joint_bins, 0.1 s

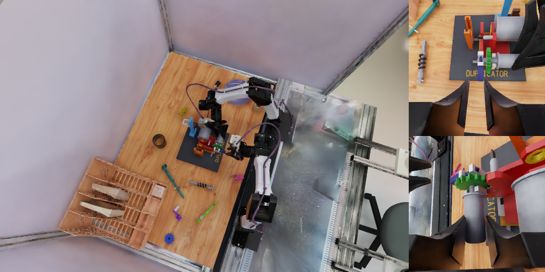R joints 13 116 79 -69 -66 -64, 263 -99 94, -32 86 -40, 77 0 -63, 32. L joints -79 101 78 -52 -62 -71, 200 -16 154, 89 6 -46, 4 -100 -5, 21. Camera 214 303 1349, 10 -28 -95, -94 -34 0

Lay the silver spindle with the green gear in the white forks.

128 128 128 128 128 128 0 128 128 127 129 128 129 58
